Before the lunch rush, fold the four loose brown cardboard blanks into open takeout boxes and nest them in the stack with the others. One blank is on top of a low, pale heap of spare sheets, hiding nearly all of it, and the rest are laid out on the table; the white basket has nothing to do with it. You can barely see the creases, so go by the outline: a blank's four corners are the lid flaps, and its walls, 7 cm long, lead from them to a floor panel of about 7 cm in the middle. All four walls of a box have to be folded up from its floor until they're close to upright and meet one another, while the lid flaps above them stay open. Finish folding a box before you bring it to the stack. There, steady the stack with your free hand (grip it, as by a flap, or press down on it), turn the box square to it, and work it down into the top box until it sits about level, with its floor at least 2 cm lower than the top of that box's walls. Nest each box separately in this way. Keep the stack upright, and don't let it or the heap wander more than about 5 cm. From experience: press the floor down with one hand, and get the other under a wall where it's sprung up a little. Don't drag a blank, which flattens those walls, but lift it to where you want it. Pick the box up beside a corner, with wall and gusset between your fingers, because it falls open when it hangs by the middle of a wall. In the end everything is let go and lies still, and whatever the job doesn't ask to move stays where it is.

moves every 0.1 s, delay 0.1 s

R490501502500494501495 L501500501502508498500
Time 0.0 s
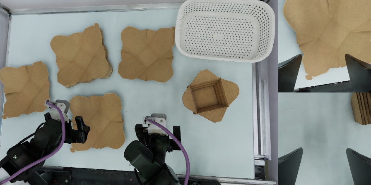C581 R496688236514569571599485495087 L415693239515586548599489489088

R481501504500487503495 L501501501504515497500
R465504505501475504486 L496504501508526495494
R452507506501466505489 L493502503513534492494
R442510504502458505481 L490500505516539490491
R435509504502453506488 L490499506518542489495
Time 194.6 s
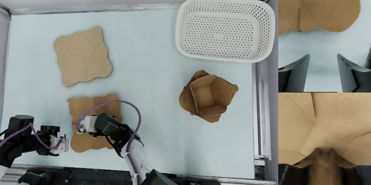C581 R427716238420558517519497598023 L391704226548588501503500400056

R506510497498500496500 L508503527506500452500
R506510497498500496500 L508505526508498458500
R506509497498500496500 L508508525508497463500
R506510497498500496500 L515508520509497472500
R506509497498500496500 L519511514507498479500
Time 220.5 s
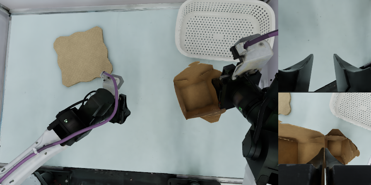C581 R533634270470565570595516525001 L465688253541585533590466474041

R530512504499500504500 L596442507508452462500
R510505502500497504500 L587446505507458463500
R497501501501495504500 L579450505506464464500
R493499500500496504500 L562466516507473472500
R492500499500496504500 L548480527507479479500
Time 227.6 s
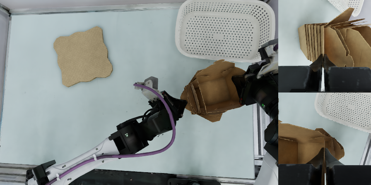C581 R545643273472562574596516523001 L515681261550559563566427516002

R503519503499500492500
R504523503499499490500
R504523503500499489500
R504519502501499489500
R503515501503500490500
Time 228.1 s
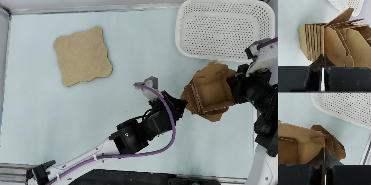C581 R544654274475569568596512524001 L515681261550559563566426516002

R503510500504500492500
R503506500505500493500
R503503501505500494500
R503503502505500495500
R501502501504500496500
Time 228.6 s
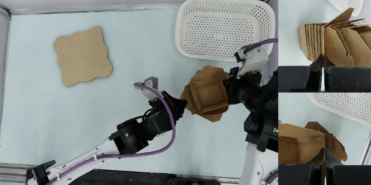C581 R544660273477570567597509524001 L515681261551559563566426516002

R501502500504500497500
R499499499504500497500
R497498499505500497500
R496498499505500498500
R496498500505500499500
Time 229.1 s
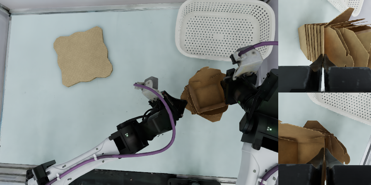C581 R543664273477570567597508524001 L515681261551559563566426516002

R498500501505500501500
R499503501505500503500
R500505501505500506500
R501505500506500508500
R502507498506500510500
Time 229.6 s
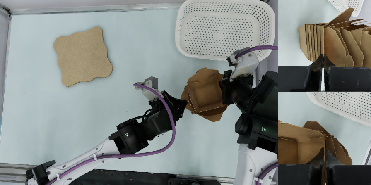C581 R542667274477568569597507525001 L515681261550559563566426516002

R502510497506500510500
R501510496504500508500
R500509495503500507500
R499506495501500505500
R500504495501500503500
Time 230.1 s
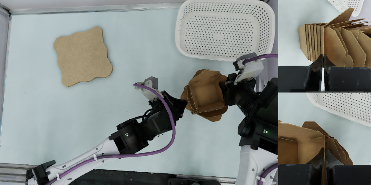C581 R544671273472562573596514525001 L515681261550559563566426516002

R499503495
R500503495
R500503495
R500502495
R499502495
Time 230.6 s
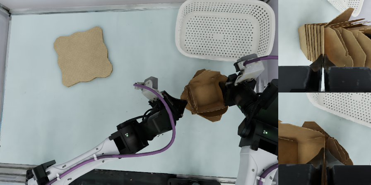C581 R544671273472561574596514525001 L515681261550559563566426516002

R498502496
R498502496
R498502496
R498502496
R498502496
R498502497
R498502497
R498502497
R498502497
R498502497
R498501498
R499501498
R500501498
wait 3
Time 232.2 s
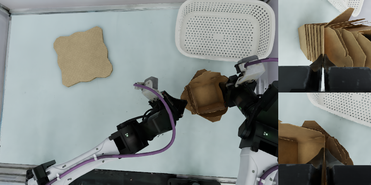C581 R544671273471561574596514525001 L515681261550559563566426516002

hold
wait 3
R499500500499500500514
R499500500499500501511
R499498500499500500509
R503492506503500498500
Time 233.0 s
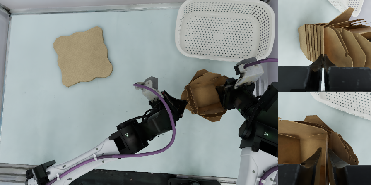C581 R543673270470563571595518524012 L515681261550559563566426516002

R504488508504500498500
R504485508504500498500
R505485508504500498500 L500500500500500500525
R505484509505500498500 L500500500500500500525
R506485511506500497500 L500498500501500499522
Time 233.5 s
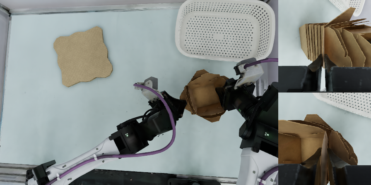C581 R542673269469564570595520524011 L514683260549561562567428517014

R508483514507501496500 L505488503502500496500
R508483515508500496500 L504483501503500495500
R509482516508501496500 L502479499503500495500
R509483516508501496500 L499476494503500495500
R509483516508501495500 L495471491503499495500
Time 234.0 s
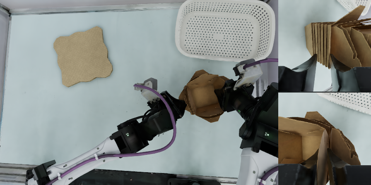C581 R542673268468565569595521524011 L513685260548563561569430518026

R509484515508500496500 L488465484503499495500
R507488511506500496500 L485460478503499495500
R507488506503500497500 L479455471503499495510
R506488502 L475452468504498494510
R507480498499500499508 L465452467504497494521
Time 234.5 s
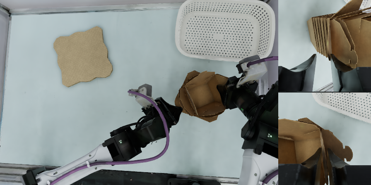C581 R542667271469561573595518525011 L507683253548564560570431517032

R508477494497500499508 L458452468504497493515
R509470493498500500512 L455453473504496492521
R508466493500499501506 L456453477505496491512
R507464490503499503508 L468458485505495490508
R508463487506499504500 L479465490505496490500
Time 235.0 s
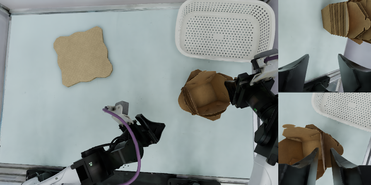C581 R547650272471557577596515525024 L487675239548565559572433516060

R509471474506498505514 L493472497504496491500
R509475462505497504512 L499479501504496492500
R508479451504497502520 L503479503504496493500
R506481446504497500512 L503479503504496493500
R503485455503497499508 L503478503504496493500
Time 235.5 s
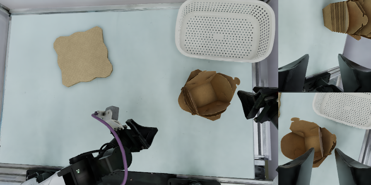C581 R553642262471551581596518523045 L485674237548564560571431516060

R501491466502497499500 L503478503504496493500
R497497480500497500500 L502479503503497493500
R495502490499496501500 L502481503503498494500
R494502494499497501500 L501486503502499496500
R495501496 L501494502
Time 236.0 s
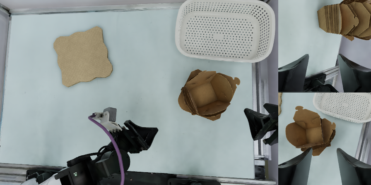C581 R555638252472550582596516523050 L485668238550559563566427516060

R495501497
R496501497 L501503500
R496501497 L501503500
R498501498 L500503500
R498500499 L500503500
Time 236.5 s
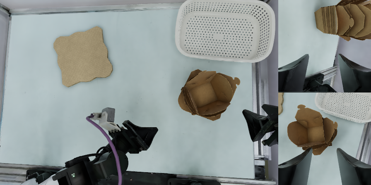C581 R554638252470550581596517524050 L485667238550558564566426516060

L501503500
L501503500
L501503500
L500503500
L501503500
L501503500
L501503500
L501502500
L501502500
L501502500
hold
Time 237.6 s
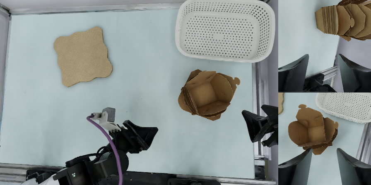C581 R554638251470550581595517525050 L485668238550559564566426516060

hold
hold
hold
hold
hold
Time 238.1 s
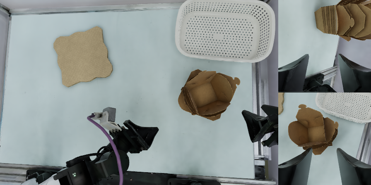C581 R554638251470550581595517525050 L486668238550559563566426516060

done
